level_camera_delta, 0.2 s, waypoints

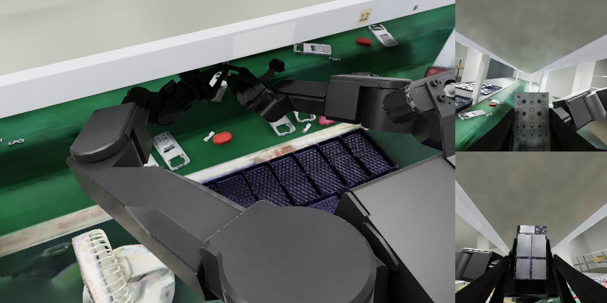R 4 495 654, -65 -75 -11, -35 17 92, 51. L -14 472 652, 81 -42 42, 36 -21 -91, 37. Camera 747, 0 77 64, 100 0 0

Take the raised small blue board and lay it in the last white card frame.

R510510502500500500502 L493503496500500500496
